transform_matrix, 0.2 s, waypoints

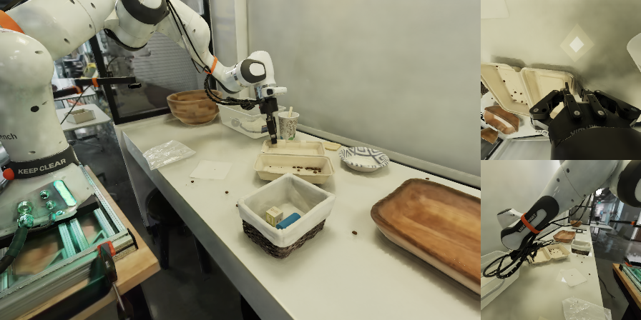R 708 -104 28, -12 -35 -93, 77 56 -31, 26. Camera 19 -688 405, 58 68 -46, 74 -67 -5
matrix: -0.626 0.770 -0.125 0.708 0.754 0.558 -0.346 -0.104 -0.196 -0.311 -0.930 0.028; gripper: 0.026

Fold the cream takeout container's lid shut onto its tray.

matrix: -0.627 0.769 -0.124 0.708 0.754 0.559 -0.344 -0.104 -0.196 -0.309 -0.931 0.028; gripper: 0.000
